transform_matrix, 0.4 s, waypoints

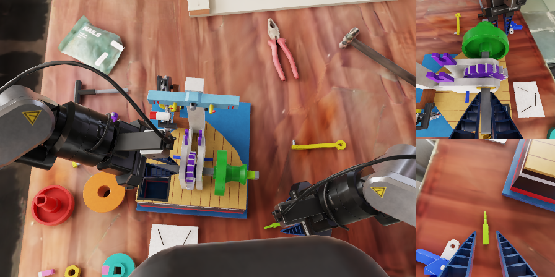R 223 -180 15, -10 49 -87, 98 21 0, 31. L 327 53 143, -11 -70 -70, -99 16 0, 14. Camera 134 -7 775, 37 -3 -93, -7 -100 0
right matrix: -0.178 0.979 -0.103 0.223 0.848 0.206 0.488 -0.180 0.499 -0.001 -0.867 0.015; gripper: 0.031
left matrix: -0.106 -0.988 -0.114 0.327 -0.695 0.156 -0.702 0.053 0.711 0.004 -0.703 0.143; gripper: 0.014

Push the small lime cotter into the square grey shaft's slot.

right matrix: -0.177 0.979 -0.103 0.223 0.848 0.205 0.489 -0.180 0.500 0.000 -0.866 0.014; gripper: 0.000
left matrix: -0.108 -0.988 -0.114 0.327 -0.696 0.157 -0.701 0.054 0.710 0.003 -0.704 0.143; gripper: 0.000
